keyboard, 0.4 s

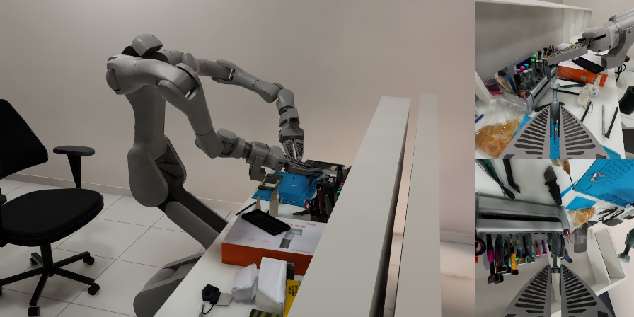R 255 666 1706, 92 36 19, -13 -17 98, 15. L 230 693 1871, 8 53 -85, -100 0 -9, 13. Camera 852, 0 34 94, 100 0 0

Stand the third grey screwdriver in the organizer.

R> d10 r3 w4 k11 q9 l9 x15 L> x13
